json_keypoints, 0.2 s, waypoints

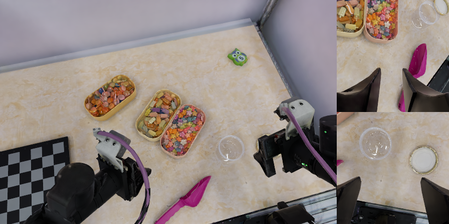R 203 -292 199, 62 11 -78, 18 -98 0, 86. L 236 42 192, 46 -73 -51, -64 -67 38, 31. Camera 152 0 740, 36 -10 -93, -24 -97 1
{"right": {"points": [128.6, -305.4, 292.1, 193.4, -240.0, 198.7, 212.2, -344.1, 198.7]}, "left": {"points": [181.2, 129.3, 252.8, 220.1, 24.9, 201.6, 252.6, 58.6, 182.6]}}

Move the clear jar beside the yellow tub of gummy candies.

{"right": {"points": [128.6, -305.5, 292.1, 193.3, -240.1, 198.6, 212.3, -344.1, 198.8]}, "left": {"points": [207.0, 54.2, 255.5, 244.2, -48.9, 200.5, 281.2, -17.2, 189.0]}}
